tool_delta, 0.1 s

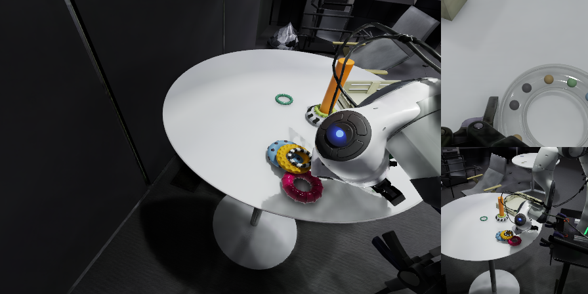R 382 433 307, 65 70 29, 41 0 -91, 88. Camera 439, 1 72 69, 100 -1 0

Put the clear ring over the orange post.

R500500500500500500496
